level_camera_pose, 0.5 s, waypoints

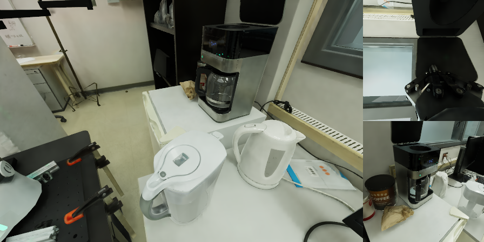R 259 -97 614, 77 54 34, -41 0 91, 0. Camera 414, -1 61 79, 100 2 0
R565476403577554534459500591000

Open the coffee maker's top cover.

R574475408580549535460500591000
